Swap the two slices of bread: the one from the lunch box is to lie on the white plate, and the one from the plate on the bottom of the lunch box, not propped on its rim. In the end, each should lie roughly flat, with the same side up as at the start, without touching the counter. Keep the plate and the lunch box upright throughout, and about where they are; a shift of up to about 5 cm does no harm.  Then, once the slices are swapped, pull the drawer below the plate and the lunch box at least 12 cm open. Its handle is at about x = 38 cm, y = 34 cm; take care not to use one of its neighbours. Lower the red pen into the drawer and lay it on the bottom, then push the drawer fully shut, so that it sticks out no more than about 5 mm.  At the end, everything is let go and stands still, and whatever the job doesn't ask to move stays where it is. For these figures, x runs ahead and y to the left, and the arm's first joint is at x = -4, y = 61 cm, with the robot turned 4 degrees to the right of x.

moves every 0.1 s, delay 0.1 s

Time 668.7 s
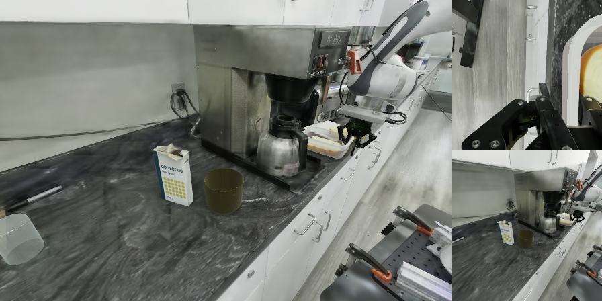C528 R620604434485599492428494569026e635459353

R496501499501496500500
R496500499501496500500
R497500499501496500500
R498500499
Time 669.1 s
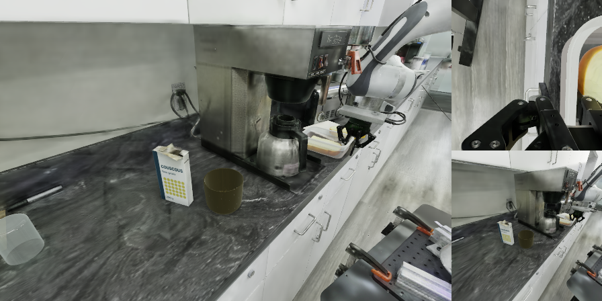C528 R619604434485599493427494568026e635460353

hold
hold
hold
hold
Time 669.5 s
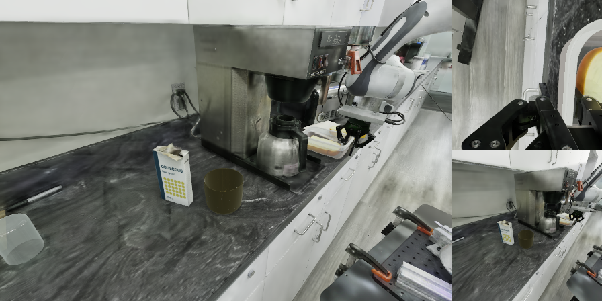C528 R618604434485599493425493566026e635460353

hold
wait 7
R500499499500500500474
R500499499500500500474
R500499499500500500477
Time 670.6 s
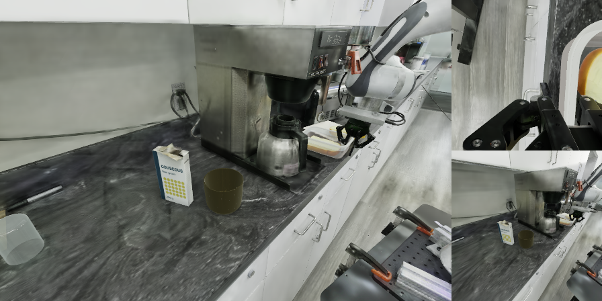C528 R618605434485599493425494566019e635460353

R500499500500500500486
R500499500500500500495
R500499500500500500495
R500499500500500500495
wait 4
R497500501500494500495
R494500503500487500495
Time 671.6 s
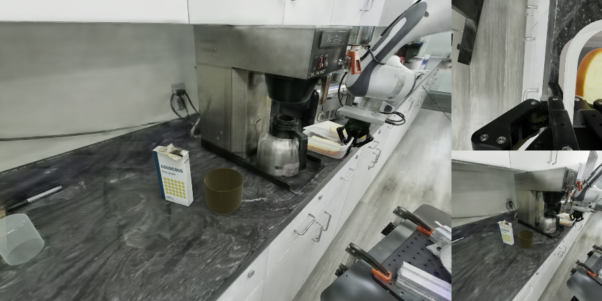C528 R618605434485599493425494566006e635460353

R492501506500481500495
R492501508499478500495
R493501512499476500495
R495502514498476500495
